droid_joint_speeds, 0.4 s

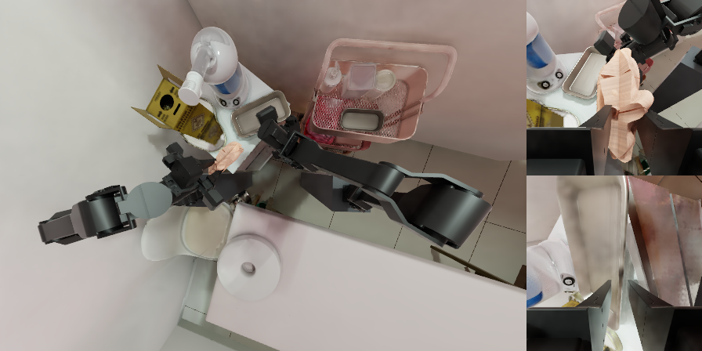R joints 58 98 43 8 13 115, 249 16 142, 54 44 -71, -67 -29 -69, 18. L joints -74 36 47 -56 -18 -17, 106 133 314, 48 -56 -67, -76 -65 1, 18. Camera 91 -37 709, -4 11 -99, 0 -99 -11

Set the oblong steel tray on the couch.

[-0.01, 0.10, 0.04, 0.07, -0.01, -0.01, 0.79, 0.00, 0.00, 0.00, 0.00, 0.00, 0.00, 1.00]
